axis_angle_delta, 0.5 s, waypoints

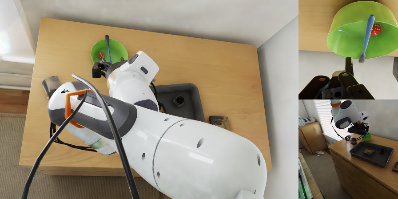R 649 -45 106, 67 14 -73, -20 98 0, 50. Camera 287 4 850, 32 -20 -93, 4 -97 23

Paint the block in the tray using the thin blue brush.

position: 2.0 0.4 -5.3; rotation: 0.44 -0.68 0.58 0.6; gripper: 2.0
